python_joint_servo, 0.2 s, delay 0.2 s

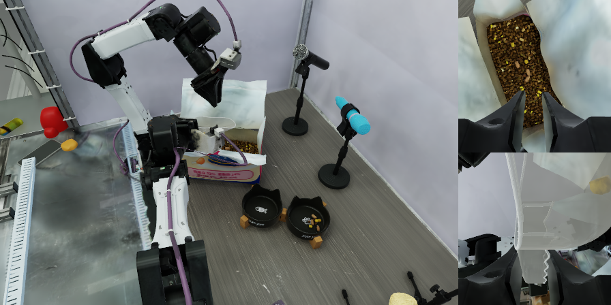R joints 81 71 54 6 20 85, 86 113 312, 47 86 -19, 4 -23 -97, 26. L joints -29 72 95 -74 10 10, 221 153 324, 45 -47 -76, -69 -72 3, 17. Camera 8 -529 843, 24 65 -72, 94 -34 0
right.servo_j([1.419, 1.235, 0.934, 0.101, 0.352, 1.482])
right.gripper.move(0.026)
left.servo_j([-0.512, 1.251, 1.666, -1.292, 0.179, 0.173])
left.gripper.move(0.017)

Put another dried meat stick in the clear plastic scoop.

right.gripper.move(0.000)
left.servo_j([-0.510, 1.164, 1.371, -1.072, 0.055, 0.037])
left.gripper.move(0.016)
